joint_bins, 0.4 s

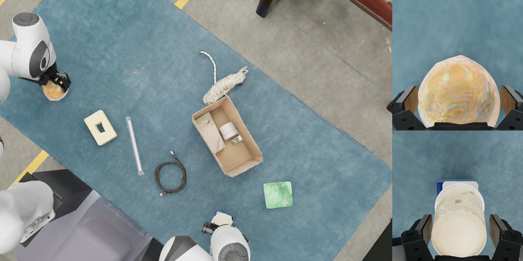R joints 10 -20 -20 -160 -11 140 114, 365 -303 161, 0 -1 -100, -35 94 -1, 57. L joints 6 23 22 -132 -7 128 147, 353 457 28, -39 -17 -90, -39 92 0, 82. Camera 489 -91 1307, 5 4 -100, 64 -77 0

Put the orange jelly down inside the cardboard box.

129 129 127 129 128 128 129 227 128 128 128 128 129 128 127 72
